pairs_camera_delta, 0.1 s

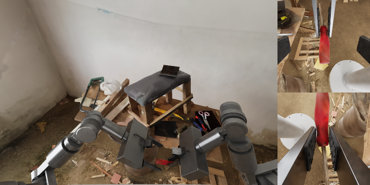R 143 304 574, -41 65 64, 19 -63 76, 17. L 83 272 563, 78 57 28, -19 63 -75, 94. Base. Head 0 40. Camera 732, 0 -77 -64

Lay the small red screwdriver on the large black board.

R: grip=-17 | L: grip=-1 | base forward=+0 left=+0 turn_left=+0.0 | head pan=+0.0 tilt=-0.1
